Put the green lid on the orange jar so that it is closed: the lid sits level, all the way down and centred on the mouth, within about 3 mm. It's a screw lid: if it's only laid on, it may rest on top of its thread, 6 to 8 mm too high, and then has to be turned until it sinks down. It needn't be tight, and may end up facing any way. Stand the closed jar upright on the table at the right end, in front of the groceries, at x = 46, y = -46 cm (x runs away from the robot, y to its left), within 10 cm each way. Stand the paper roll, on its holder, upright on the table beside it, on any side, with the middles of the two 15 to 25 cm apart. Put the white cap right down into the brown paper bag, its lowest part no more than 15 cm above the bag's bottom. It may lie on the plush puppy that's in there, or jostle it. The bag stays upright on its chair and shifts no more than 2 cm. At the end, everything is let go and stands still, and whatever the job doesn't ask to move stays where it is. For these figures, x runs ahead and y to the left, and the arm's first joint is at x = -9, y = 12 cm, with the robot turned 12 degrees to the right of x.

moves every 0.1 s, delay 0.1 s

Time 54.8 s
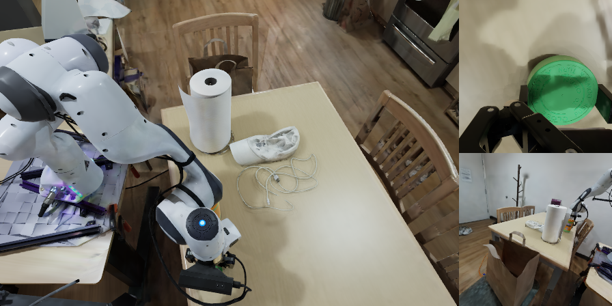C555 R482733306501600500401501514069e410591361

R498449513500507501490
R495441517500508501490
R492437519499508502490
R489438521499509502490
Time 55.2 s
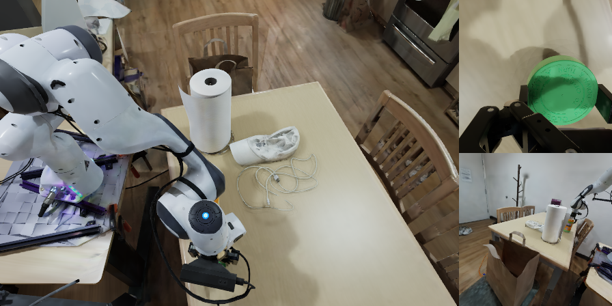C555 R486722309501600501402501519069e406587364

R487440522499509502490
R486443523500509502490
R484445523500509502490
R483446522499509502490
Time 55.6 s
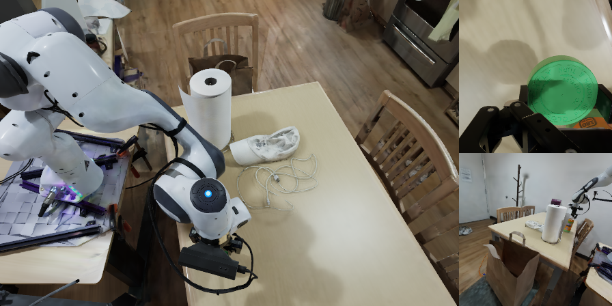C555 R487708313501600501403501524069e400582368

R483446522499509502490
R484448525499509502490
R484449528499509502490
R486455534499510502490
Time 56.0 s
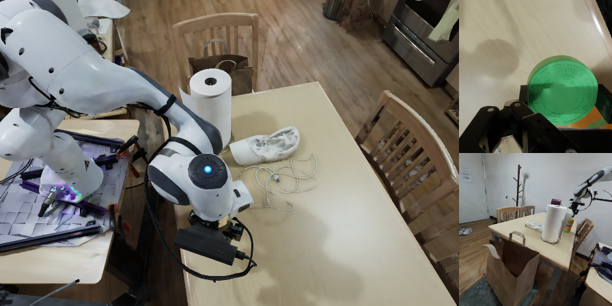C555 R487693319501600501405501531069e392577372

R487460539499510501490
R488469544499510501490
R488477548499510502490
R486484548498509502490
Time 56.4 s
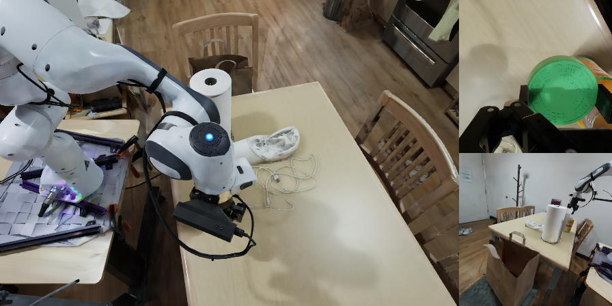C555 R489683330501600502408501539069e387574375

R485489543498508502490
R484492536498507502490
R483493524499506501490
R483493518498506501490
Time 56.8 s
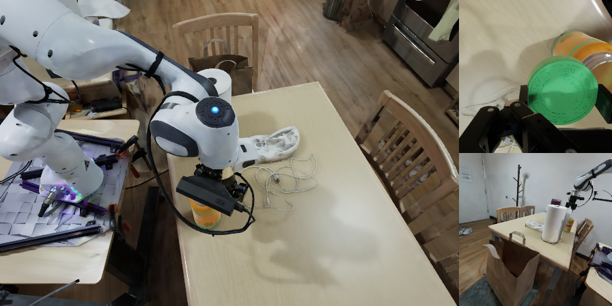C555 R490682340501600502409500542069e384573377

R483493516498505501490
R484493516498505501490
R485493516498504501490
R485493515498504501490
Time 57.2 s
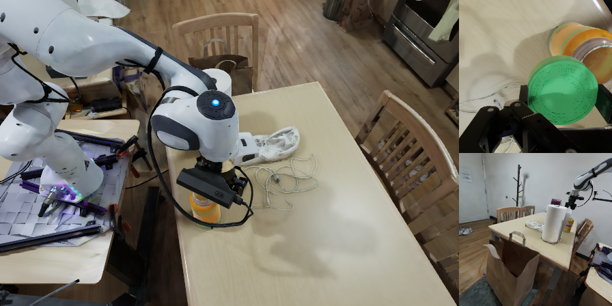C555 R490682345501600502411500545069e383573378

R485493513498504501490
R484493513498504501490
R484493512498504501490
R484493510498504501490
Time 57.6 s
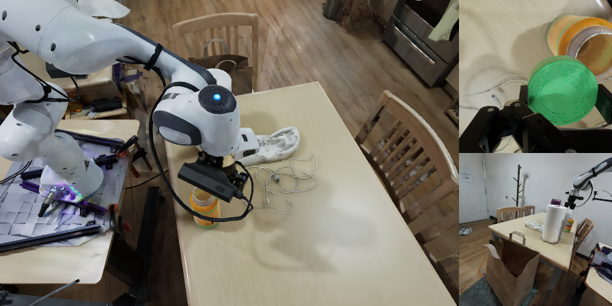C555 R491682348501600502411500546069e383573379

R483493507498503501490
R483494504498503501490
R483494503498503501490
R483494503498503501490
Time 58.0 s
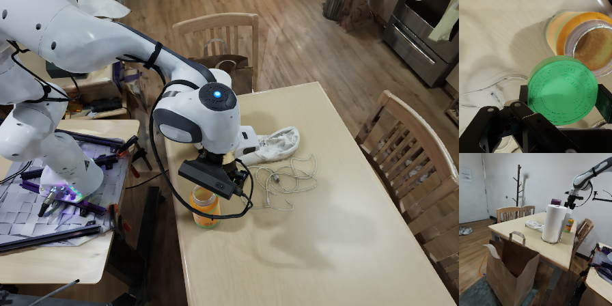C555 R491682349501600502412500547069e382572379

R483494503498503501490
R485494503
R489494503
R494496501
